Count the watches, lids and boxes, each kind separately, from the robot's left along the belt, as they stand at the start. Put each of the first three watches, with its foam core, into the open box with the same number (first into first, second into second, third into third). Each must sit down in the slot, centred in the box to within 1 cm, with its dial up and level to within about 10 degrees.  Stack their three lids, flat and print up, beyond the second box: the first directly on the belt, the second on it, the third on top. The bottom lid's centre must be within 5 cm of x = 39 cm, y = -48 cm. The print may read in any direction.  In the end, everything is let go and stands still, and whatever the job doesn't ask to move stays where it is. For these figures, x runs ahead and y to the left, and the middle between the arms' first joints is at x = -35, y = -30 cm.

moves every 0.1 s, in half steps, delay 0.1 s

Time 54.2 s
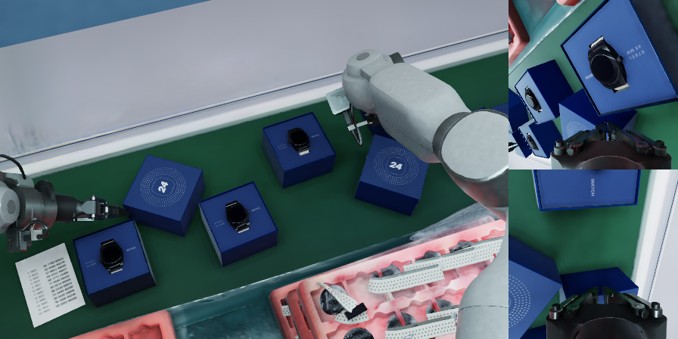C559 R567744432521588543464466587010e574628324 L442744369560574530421559515004e393639270

R521522508 L499508546502488501500
R541516510 L505508560503480497500
R552508509 L503506566504474495500e529518521
R557500511 L506500564502468494500e523514515
R557500511 L508502557502466494500
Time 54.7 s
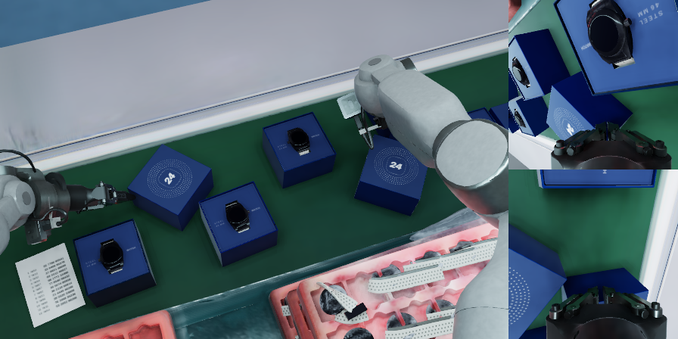C559 R575748435520588543463466587010e575632324 L443747383555572543421561500004e398645274

R536502505 L514500550503466490500
R519500499 L521502542501466490500
R492476491 L527500542499466489500
R477450487 L531500543500466487500
R489438474501492504500 L535502544502468488500
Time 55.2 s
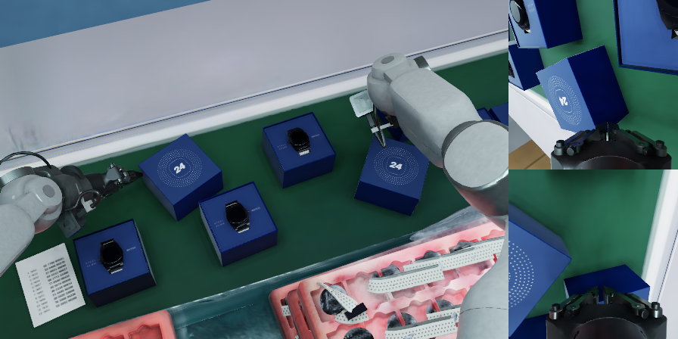C559 R578745434521588543463467587010e578631323 L445747395545567559430567478004e401650274

R516444461503484511500 L537504543503472489500
R535464460501490511500 L529502529503480490500
R545480455502488513500 L524500526500482492500
R539488447504478516500 L521500534500480492500
R551494448502486513500 L527500529502484492500e526532504
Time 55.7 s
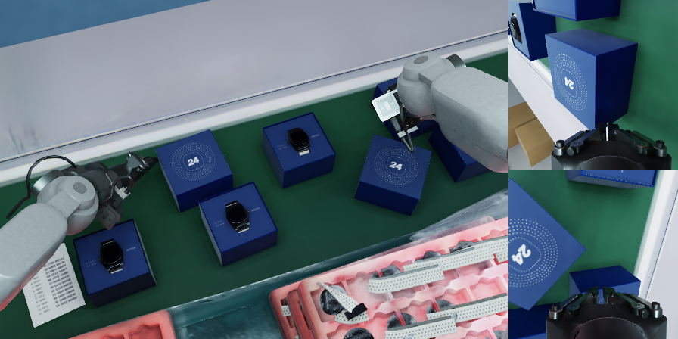C559 R580736424504588547452460578010e596619313 L453746406536561570444574464004e408656277

R553498449502486513500 L525502522502486494500e523532501
R543500446504478516500 L520502523502484492500
R548504452502486513500 L523498520502490494500
R550508450502488513500 L524502518500490494500
R543508448504480516500 L520502523500486494500
